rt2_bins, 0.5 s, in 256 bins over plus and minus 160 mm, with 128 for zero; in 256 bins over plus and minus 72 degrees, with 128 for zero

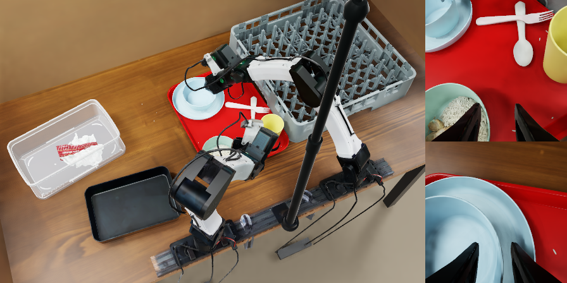R 514 7 53, 53 29 -80, 28 -95 -15, 28. L 232 15 85, 72 -23 -66, -45 -87 -19, 33. Camera -374 388 1282, 47 -20 -86, -41 -91 0

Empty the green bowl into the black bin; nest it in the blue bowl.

0 74 85 187 129 125 128 181 129 131 117 128 128 128 169
